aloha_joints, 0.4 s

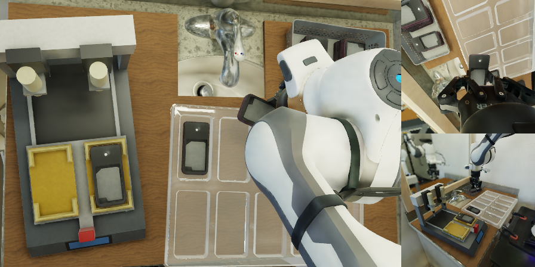R joints -18 13 12 -128 -4 140 -76, 536 -58 147, -2 1 -100, -94 34 2, 55. Camera 435 236 868, 8 -23 -97, 6 -97 23
[-0.315, 0.229, 0.202, -2.239, -0.063, 2.443, -1.320, 0.62]

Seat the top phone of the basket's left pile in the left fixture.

[-0.307, 0.048, 0.306, -2.468, -0.029, 2.510, -1.655, 0.16]
